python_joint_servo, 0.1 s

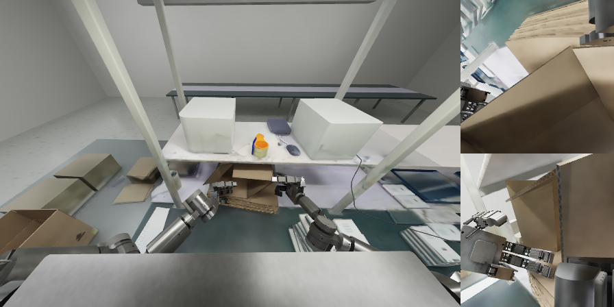R joints -99 70 -143 108 -57 -55 -15, 484 -227 293, 24 96 12, -56 3 83, 123, tips -60 -29 152, -104 -171 146, -78 -189 142, -6 -90 64. L joints -106 -107 -54 68 37 -58 40, 487 -16 210, 28 -95 11, 34 0 -94, 126, tips -62 47 147, -94 191 126, -69 211 123, -11 105 32. Torso joints 45. Base. Camera 56 1 860, 76 0 -65, -1 -100 0
right.servo_j([-1.736, 1.227, -2.488, 1.890, -0.994, -0.952, -0.264])
right.gripper.move(0.123)
right.move_thumb(-0.060, -0.029, 0.152)
right.move_index(-0.104, -0.171, 0.146)
right.move_middle(-0.078, -0.189, 0.142)
right.move_ring(-0.006, -0.090, 0.064)
left.servo_j([-1.843, -1.876, -0.937, 1.190, 0.654, -1.012, 0.693])
left.gripper.move(0.126)
left.move_thumb(-0.062, 0.047, 0.147)
left.move_index(-0.094, 0.191, 0.126)
left.move_middle(-0.069, 0.211, 0.123)
left.move_ring(-0.011, 0.105, 0.032)
torso.move(0.045)
base.move(0.000, 0.000, 0.000)

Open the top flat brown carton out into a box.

right.servo_j([-1.735, 1.254, -2.497, 1.872, -1.026, -0.952, -0.255])
right.gripper.move(0.124)
right.move_thumb(-0.060, -0.030, 0.152)
right.move_middle(-0.077, -0.188, 0.143)
left.gripper.move(0.128)
